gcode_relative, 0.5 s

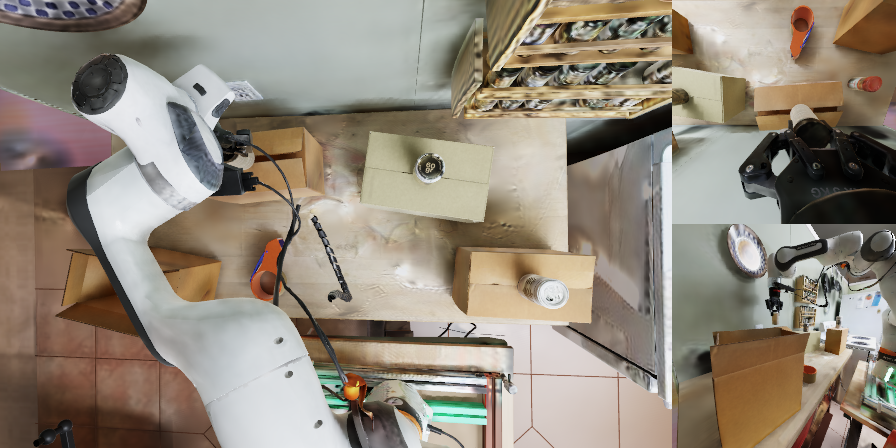R 590 300 332, -1 0 -100, -3 100 0, 49. Camera 449 -2 1062, 1 14 -99, 0 -99 -14

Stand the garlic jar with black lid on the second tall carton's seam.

G91 G1 X-0.3 Y0.4 Z-32.5 A0.0 B0.0 C0.0 S8.8
